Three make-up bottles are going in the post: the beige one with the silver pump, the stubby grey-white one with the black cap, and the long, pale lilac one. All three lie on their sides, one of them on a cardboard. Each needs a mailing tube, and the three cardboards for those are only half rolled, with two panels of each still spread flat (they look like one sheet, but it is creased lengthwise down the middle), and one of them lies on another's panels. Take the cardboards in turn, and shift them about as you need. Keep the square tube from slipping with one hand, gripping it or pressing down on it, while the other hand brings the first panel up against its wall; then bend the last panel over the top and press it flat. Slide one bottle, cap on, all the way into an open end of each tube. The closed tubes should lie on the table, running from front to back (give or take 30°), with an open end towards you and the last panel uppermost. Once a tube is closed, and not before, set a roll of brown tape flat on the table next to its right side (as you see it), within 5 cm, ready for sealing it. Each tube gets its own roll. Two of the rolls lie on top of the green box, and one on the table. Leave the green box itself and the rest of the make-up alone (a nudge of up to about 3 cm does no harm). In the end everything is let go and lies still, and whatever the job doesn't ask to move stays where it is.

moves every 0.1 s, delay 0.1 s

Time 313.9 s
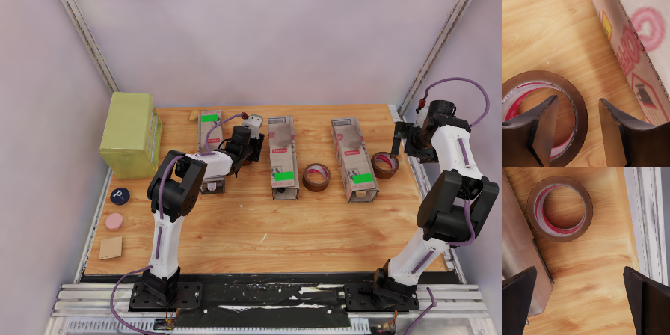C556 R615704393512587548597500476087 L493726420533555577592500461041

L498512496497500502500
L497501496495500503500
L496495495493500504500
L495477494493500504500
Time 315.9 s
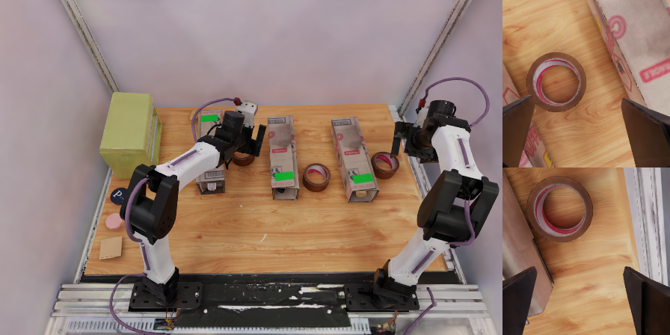C556 R615704393512587548597500476087 L488701410532559574592500461086

L499497500
hold
L500503500
L500502501
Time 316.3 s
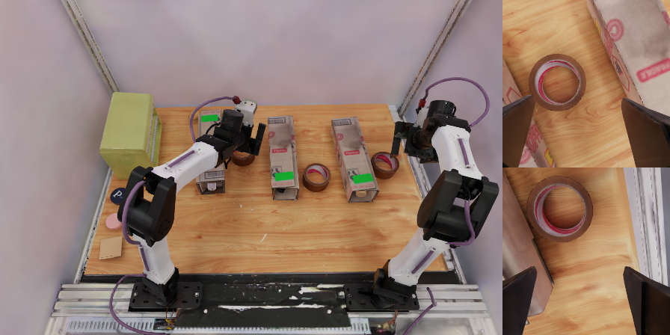C556 R615704393512587548597500476087 L488698409532558575592500461086

L500502501
L500502501
L500502501
L500502501
L500502501
L500502501
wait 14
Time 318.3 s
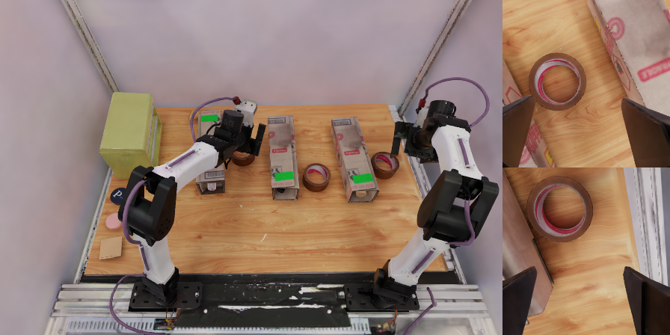C556 R615704393512587548597500476087 L488699409532558575592500461086

hold
hold
hold
hold
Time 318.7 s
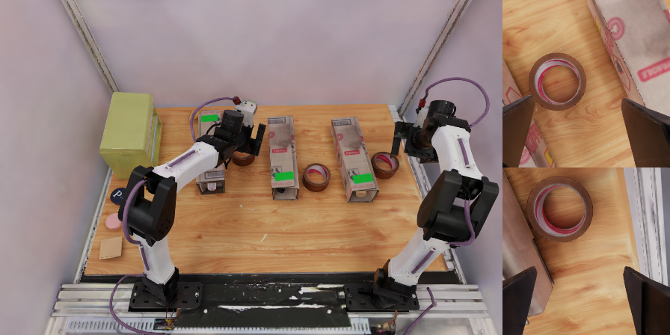C556 R615704393512587548597500476087 L488699409532558575592500461086

done
